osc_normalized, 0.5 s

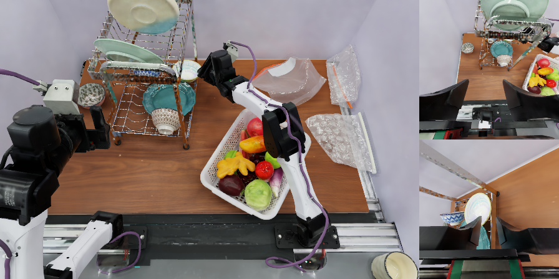R 603 23 115, 85 29 -44, -4 -80 -60, 37. L 185 295 388, 91 0 -43, -1 -100 -1, 86. Camera -171 13 954, 49 -1 -87, 0 -100 1

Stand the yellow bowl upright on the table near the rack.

[0.031, 0.009, -0.041, 0.000, 0.000, 0.000, 0.16, 0.001, 0.000, 0.002, -0.001, -0.004, 0.000, -1.00]
